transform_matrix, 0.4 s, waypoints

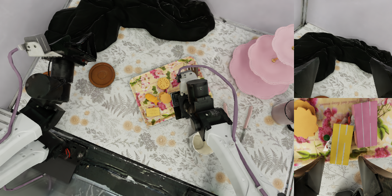R 317 -88 45, 36 28 -89, 61 -79 0, 58. L 351 299 258, 96 26 10, 20 -90 39, 86. Camera 153 2 765, 19 8 -98, 36 -93 0
right matrix: 0.706 0.608 0.363 0.317 0.541 -0.794 0.278 -0.088 0.457 0.000 -0.889 0.045; gripper: 0.058
left matrix: -0.192 0.200 0.961 0.351 0.350 -0.901 0.257 0.299 0.917 0.385 0.103 0.258; gripper: 0.086

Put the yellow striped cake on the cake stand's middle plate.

right matrix: 0.722 0.588 0.365 0.314 0.524 -0.809 0.267 -0.090 0.452 -0.001 -0.892 0.038; gripper: 0.057
